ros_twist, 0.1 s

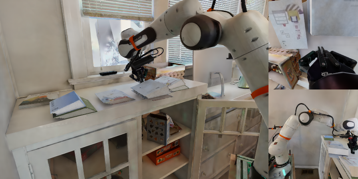R 654 -291 37, -10 -30 -95, 49 81 -31, 10. Camera 127 547 277, 55 -79 -27, -82 -57 -3

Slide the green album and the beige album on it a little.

twist: {linear: {x: -0.054, y: -0.157, z: -0.017}, angular: {x: -0.44, y: 0.27, z: 0.13}}
gripper: {position: 0.002}
